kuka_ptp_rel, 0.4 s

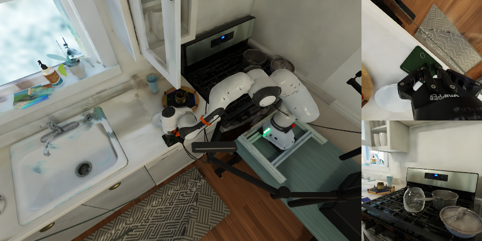R joints 60 49 6 -81 -6 130 30, 659 -306 16, 0 0 -100, 78 63 0, 25. Camera 867 132 1056, -28 -44 -85, -84 54 0

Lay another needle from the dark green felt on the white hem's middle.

PTP_REL {A1 0.23, A2 -0.09, A3 -0.26, A4 -0.05, A5 0.27, A6 -0.02, A7 -0.14}
GRIP(24.2)
